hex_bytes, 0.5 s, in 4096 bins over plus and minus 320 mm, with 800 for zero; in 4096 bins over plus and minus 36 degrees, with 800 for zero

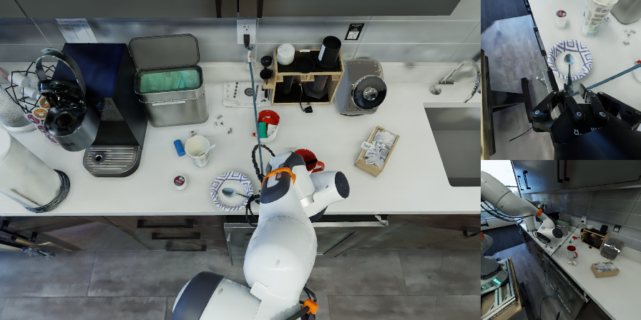R 69 989 355, -54 82 19, 34 0 94, 35. Camera 1061, 0 89 45, 100 0 0

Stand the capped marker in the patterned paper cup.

81B8B963F8146A16CD9E9
